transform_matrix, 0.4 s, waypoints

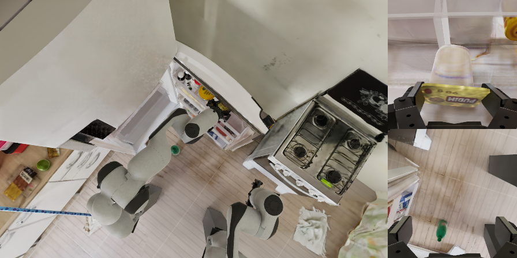R 337 -293 315, 3 1 -100, -100 0 -3, 85. L 715 -21 296, 67 -30 -67, 40 92 -2, 59. Camera 339 8 1475, 17 7 -98, 36 -93 0
right matrix: 0.002 -1.000 0.029 0.337 -1.000 -0.002 0.012 -0.293 -0.012 -0.029 -1.000 0.315; gripper: 0.085
left matrix: -0.624 0.396 0.674 0.715 0.256 0.918 -0.302 -0.021 -0.738 -0.015 -0.674 0.296; gripper: 0.059

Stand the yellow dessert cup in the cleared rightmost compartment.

left matrix: -0.616 0.399 0.679 0.691 0.266 0.917 -0.297 -0.086 -0.741 -0.003 -0.671 0.292; gripper: 0.019
